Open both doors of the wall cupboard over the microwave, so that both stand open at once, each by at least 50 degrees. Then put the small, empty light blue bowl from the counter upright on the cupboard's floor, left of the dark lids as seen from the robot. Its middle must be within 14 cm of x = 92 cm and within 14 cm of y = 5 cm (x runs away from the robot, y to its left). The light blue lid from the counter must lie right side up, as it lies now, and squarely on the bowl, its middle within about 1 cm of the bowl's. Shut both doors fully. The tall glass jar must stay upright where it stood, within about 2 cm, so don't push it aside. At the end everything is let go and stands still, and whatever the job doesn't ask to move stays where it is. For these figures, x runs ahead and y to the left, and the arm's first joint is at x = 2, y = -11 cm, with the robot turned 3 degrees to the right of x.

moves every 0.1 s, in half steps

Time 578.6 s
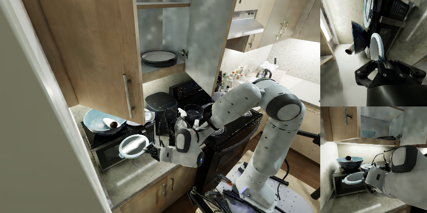C535 R476685399423541548537591482014e609580377

R538340560508516509490
R539342562508518509490
R536344566508518509490
R532346564508518509490
R531348564506518506490
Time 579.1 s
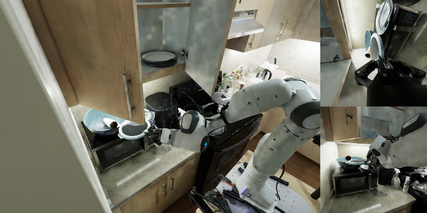C535 R479652406424535555529594479014e626576365

R530350566506518506490
R530352566506518506490
R530356566506516506490
R528360565507518504490
R528362565505518504490
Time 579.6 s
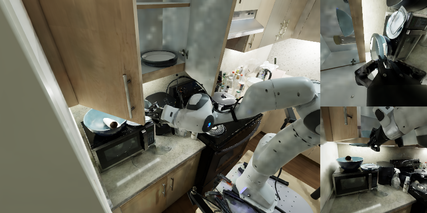C535 R480626412426531560522595478014e635576358

R526366565505518504490
R525368562505518504490
R523372561505518504490
R522374563504520501490
R517384572503520499490
